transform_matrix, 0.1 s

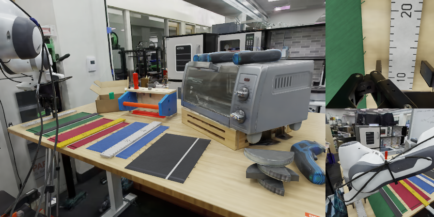R 517 600 17, -1 -1 -100, 2 100 -1, 58. Camera -16 -410 305, 81 52 -28, 53 -85 -5
matrix: -1.000 0.023 -0.006 0.517 0.023 1.000 -0.008 0.600 0.006 -0.008 -1.000 0.017; gripper: 0.058

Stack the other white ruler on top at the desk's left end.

matrix: -1.000 0.025 -0.003 0.518 0.025 1.000 -0.004 0.593 0.003 -0.004 -1.000 0.040
